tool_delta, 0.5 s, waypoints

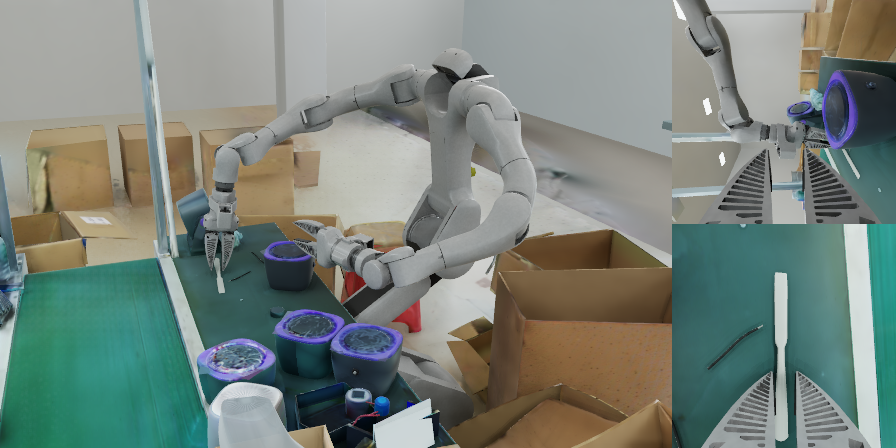R -361 831 1909, -13 99 -7, -96 -15 -23, 26. L -99 651 1717, -64 0 76, 0 100 0, 42. Camera 858, 0 34 94, 100 0 0

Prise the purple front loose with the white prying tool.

R500496509501500500499 L500500500500500500499
